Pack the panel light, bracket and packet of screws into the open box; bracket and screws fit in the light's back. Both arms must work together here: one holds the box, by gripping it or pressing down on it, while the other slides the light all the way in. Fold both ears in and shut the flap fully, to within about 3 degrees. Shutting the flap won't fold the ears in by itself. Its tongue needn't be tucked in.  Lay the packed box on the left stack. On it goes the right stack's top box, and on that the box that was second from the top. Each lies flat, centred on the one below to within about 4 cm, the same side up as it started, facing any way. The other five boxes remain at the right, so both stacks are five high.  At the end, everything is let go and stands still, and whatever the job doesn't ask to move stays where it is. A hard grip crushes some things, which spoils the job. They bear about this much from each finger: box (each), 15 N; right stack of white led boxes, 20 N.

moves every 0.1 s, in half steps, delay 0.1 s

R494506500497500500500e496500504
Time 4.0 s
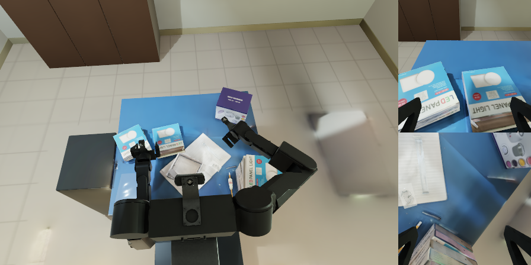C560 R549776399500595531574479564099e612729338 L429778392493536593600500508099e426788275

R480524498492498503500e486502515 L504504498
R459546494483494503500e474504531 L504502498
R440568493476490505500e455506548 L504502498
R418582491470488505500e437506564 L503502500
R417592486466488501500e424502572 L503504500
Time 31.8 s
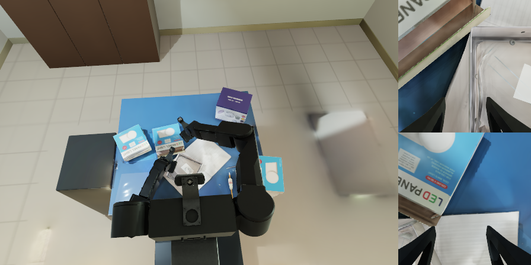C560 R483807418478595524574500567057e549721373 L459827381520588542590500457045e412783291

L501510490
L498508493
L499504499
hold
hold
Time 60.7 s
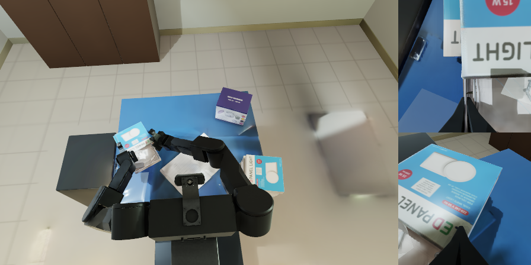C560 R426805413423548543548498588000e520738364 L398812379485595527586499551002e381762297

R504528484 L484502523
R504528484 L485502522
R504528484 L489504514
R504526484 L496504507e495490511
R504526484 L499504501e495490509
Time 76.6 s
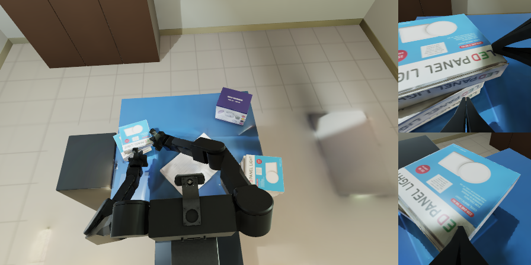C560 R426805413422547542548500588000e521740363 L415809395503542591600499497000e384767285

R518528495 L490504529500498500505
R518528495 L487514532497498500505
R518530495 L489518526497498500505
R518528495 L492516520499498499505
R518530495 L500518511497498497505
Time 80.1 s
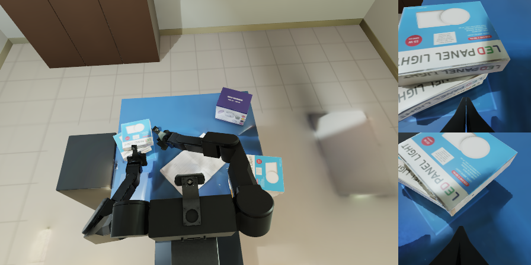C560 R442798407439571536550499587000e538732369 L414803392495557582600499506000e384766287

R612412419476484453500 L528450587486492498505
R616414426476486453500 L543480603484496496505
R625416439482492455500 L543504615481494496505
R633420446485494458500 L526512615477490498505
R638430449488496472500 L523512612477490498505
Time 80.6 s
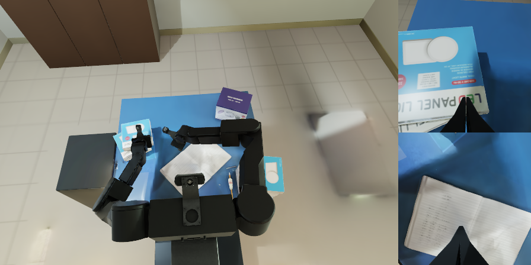C560 R474783389477597510545501589000e558711374 L421794413492569572599498512000e391764310

R640434459495500485500 L525510614477490498505e573476621
R652440461498506493500 L523516607477490498505e577468614
R652440461501508499500 L524520603479490496505
R651440458501508499500 L508532579483492498505
R650442460501508499500e639432411 L499544559487492499505
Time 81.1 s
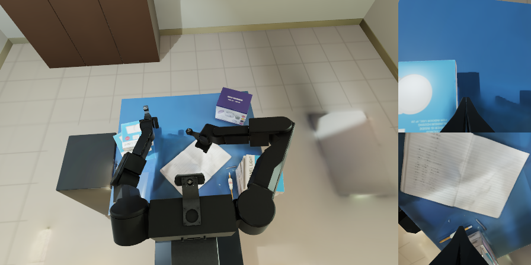C560 R509771379490599505549501587000e587698365 L427795438489579560598499519000e406758336

R646440461503508500500e631432395 L493564531489494500505
R649440464504510498500 L494570519490496499505
R649442461503510500500 L485550508494496497505
R649446461503510500500 L477530504496494499505
R643452462504512504500 L472512498499492499505
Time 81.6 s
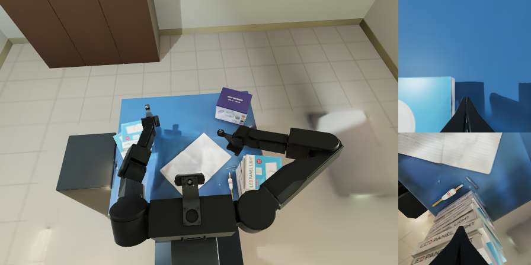C560 R546761369492600503555501583000e617688337 L425807445487582556598500521001e413754344

R640462459505514510500 L466502493499490499505
R638480449503514514500 L464496488500490497505
R637490448502514518500 L454498484500490497505
R640500447502516521500 L450504480500490497505
R638502449504518523500 L454506479499490499505
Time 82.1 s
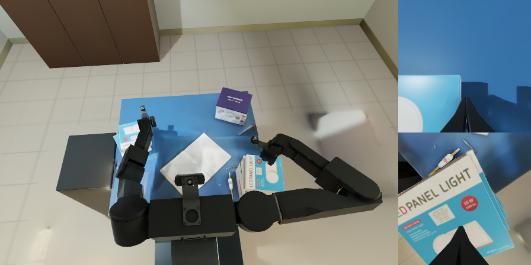C560 R583757353481598501558510581000e634688293 L417808443484582555596500528000e411755343

R634504450502518521500 L461506480499490499505
R630504452502516521500 L463508481499492499505
R599504467502514516500 L477504487497494497505
R574504479500516511500 L486502489497494497505
R529498492502506507500 L505488489499496499505
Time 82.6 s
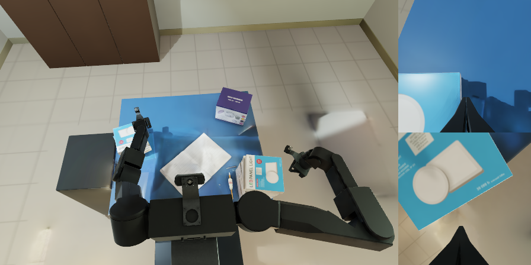C560 R607759342468595503562519577000e634691271 L411807440481582554594500533001e407755340

R513498498 L521470487499498499505
L529448481501502499505
L530428476503504500505
L523438478504504501505
L519454485504504501505e492510485
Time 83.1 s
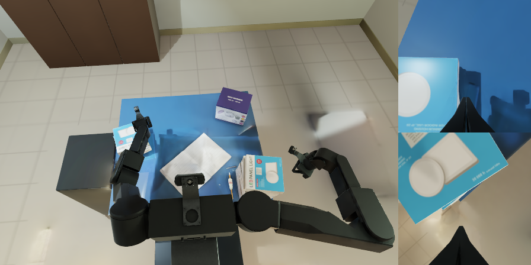C560 R610759341467594503562520576000e634691270 L414798435481584552593499536000e405757337

L515480490501504501505e501510490
L513498495503502497505
L507502498501502499505
L506502500499500499505
L507500501499500499505
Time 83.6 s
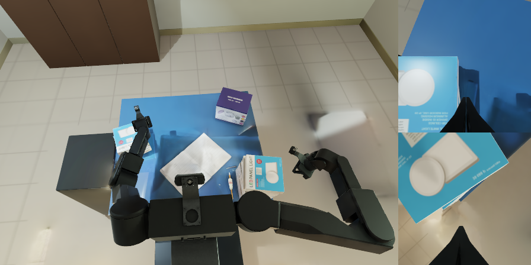C560 R610759341466594503563520575000e634691269 L416794433481583553594500535000e403758335

L506500503500500497505
L501498501500500500505
L499498501500500500505
L501500501500500500505
L501500501500500500505
L510498493504506501540
L517494488510512504540
L540494469522524509540
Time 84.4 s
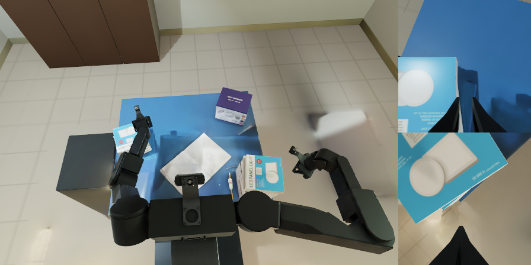C560 R610759341466594504563519575000e634691269 L418792433483580557595499531033e402759332

L548498452527532515530
L564496434535542519519
L577486432542548520508
L583480427544552520500
L581482425542552520500
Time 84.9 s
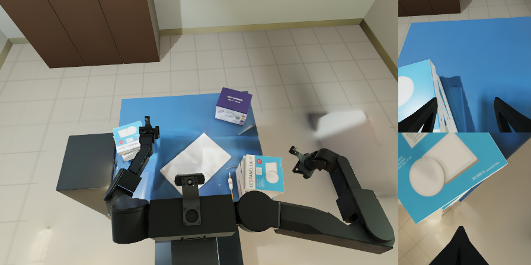C560 R610759341466594504563519575000e634691269 L431790423494558582600508502063e397766318

L580484424542550520500
L580486427542548520500
L580492424539548520500
L580494424540550521500
L577492424540548521500
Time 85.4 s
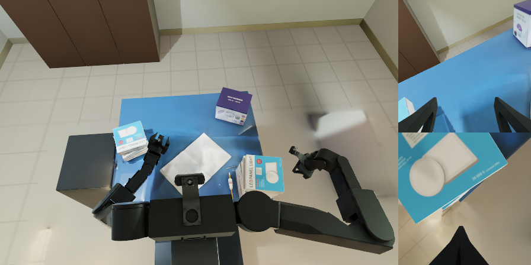C560 R610759341466594504563520575000e634691269 L451784407526522594589533468063e389767304

L575496425537548521500e485494478
L577496424537548521500e490496485
L573496426537546519500
L574496427539548520500
L573494431540548521500
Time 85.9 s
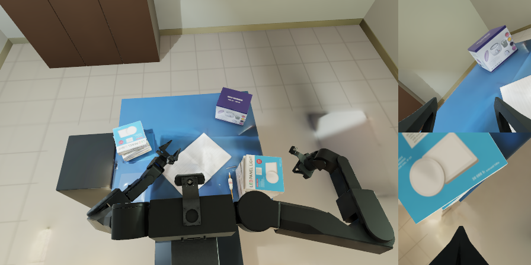C560 R610759341466594504563520575000e634691269 L471780389563495578562564454063e386765301

L572492435540546521500
L568490443542546523500
L567494440540546521500
L569494441542546520500
L572492438542546520500
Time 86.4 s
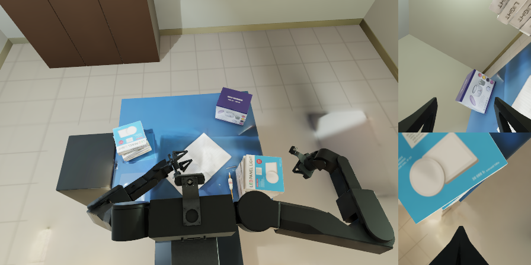C560 R610759341466594504563520575000e634691269 L489776370591486539529589465063e386763308

L576490440542546520500
L579484442540544519500
L580482444537542516500
L586482452529534510500
L591482459520526505500
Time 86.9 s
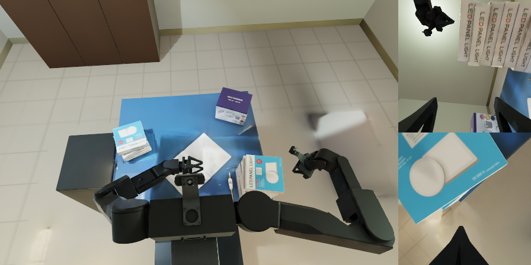C560 R610759341466594504563520575000e634691269 L507776357600498500502600493063e392761320

L595486469511516502500e569526535
L594490479506508500500
L586490487
L575500491
L549512494
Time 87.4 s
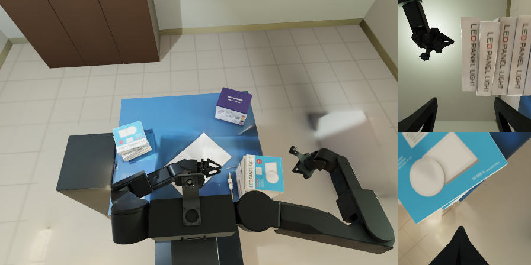C560 R610759341466594504563520575000e634691269 L529772350599498490502600501063e408766328

L534510496
L517508499
L508508500
L503508500
L501508501
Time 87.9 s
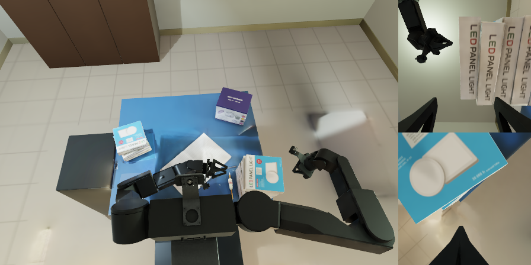C560 R610759341466594504563520575000e634691269 L534772350599498490502600500063e413768330

L501508501
L501504501
hold
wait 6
R499512501
R496522502
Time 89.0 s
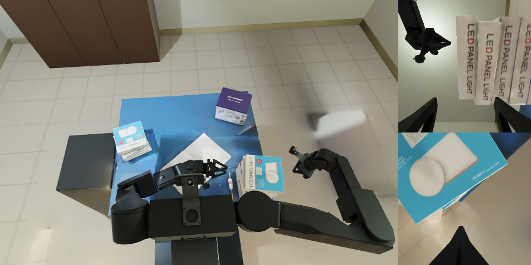C560 R609759341465593505563520575000e634691270 L535773350600499490501600500063e413768330

R497546500
R494560503
R493566502 L503500500
R490560507 L504500498
R481540512 L517500497
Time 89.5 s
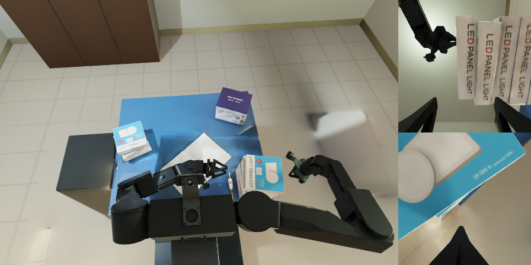C560 R608771340464593506564520574000e634691272 L535773350599499490501600500063e414768330

R475526509e503486544 L527500498
R465514511e501484537 L539498496
R453510500494492497500 L544500494
R446500507497492500500 L545500496
R444500505499492501500 L545502496
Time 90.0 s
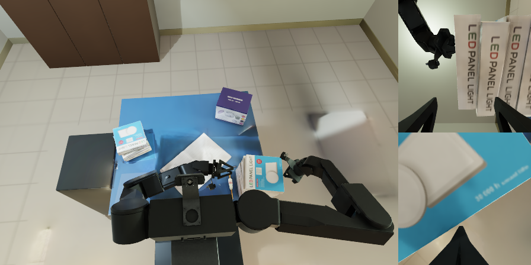C560 R604776342466594506566519573000e635690278 L543773349599499490501600501063e421769332

R444502505499492501500 L538500497
R439502501497490500500 L535502497
R438504499496490502500 L528502499
R438506496496490502500 L525502499
R449506493496492502500 L516502501
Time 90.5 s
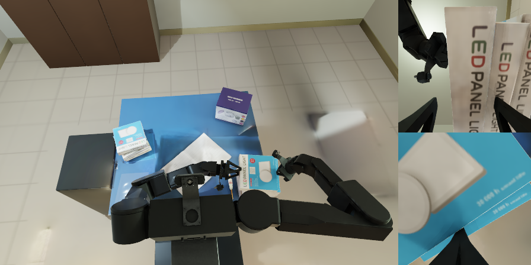C560 R594775345466594508566518573000e635690280 L552773348599499490501600500063e429771333

R457502493496490502500 L510502501
R486496492496492502500 L504502501
R508492491496492502500
R541476494e498488479
R568462501e497486465
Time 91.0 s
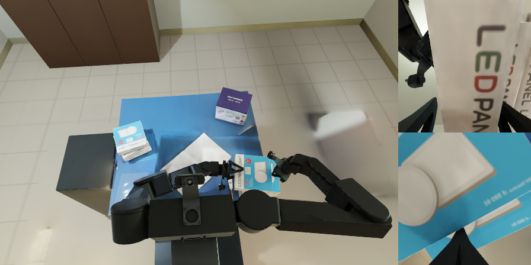C560 R590773343464593503561521577000e635689281 L554773348599499490501600500063e431771334

R588454497500508494500
R589448496500508497500
R569458502
R554472507501506496500
R526486505
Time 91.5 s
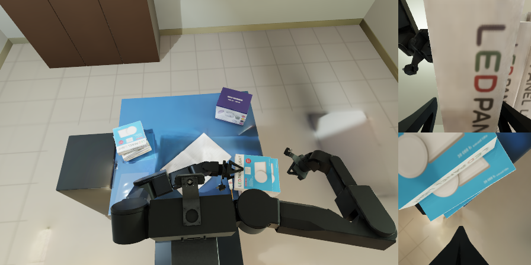C560 R607762341464593503562521575000e634688272 L554773348599499490501600500063e431771334

R511494505
R506500500
R506500500
R506500500
R506500500
R504500501
R504500501
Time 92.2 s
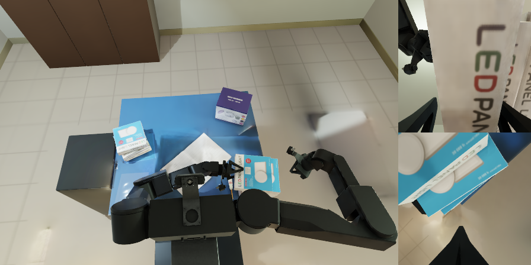C560 R608761342465594504563520575000e634688272 L554773348599499490501600500063e431771334

hold
hold
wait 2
L500500500500500500495
L500500500500500500495
L500500500500500500495
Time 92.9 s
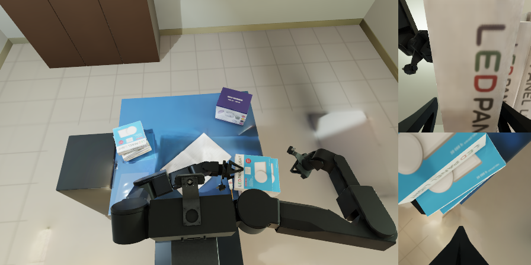C560 R608761342465594504563520575000e634687272 L554773348599499490501600500060e431771334

L500500500500500500495
L500500500500500500495
L500500500500500500495
L500500500500500500495
L500500500500500500495
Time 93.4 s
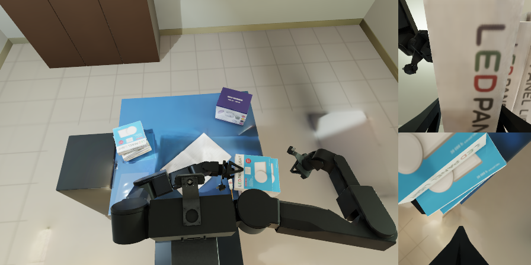C560 R608761342465594504563520575000e634687272 L554773348599499490501600500051e431771334

L500500500500500500495
L500500500500500500495
L500500500500500500495
L500500500500500500495
L500500500500500500495
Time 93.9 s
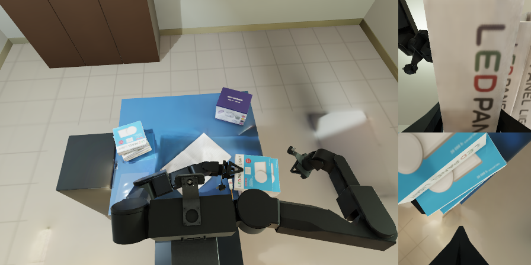C560 R608761342465594504563520575000e634687272 L554773348599499490501600500042e431771334

L500500500500500500495
L500498500500500500495
hold
hold
hold
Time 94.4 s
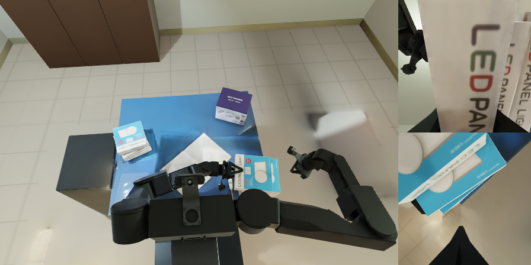C560 R608761342465594504563520575000e634687272 L554774348600500490500600500037e431771334

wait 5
L500498500
L500498500
L494492500
L492486500
L472480501
L452474502
L420472507
L401470509
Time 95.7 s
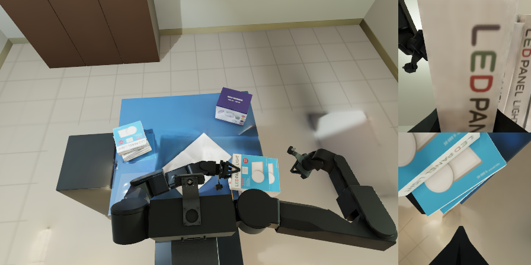C560 R608761342465594504563520575000e634687272 L546773349599502490498600500037e422769332

L386476516500490494500
L382480524500482494500
L382488532500466494500
L385500532497454494500
L387506536497446494500
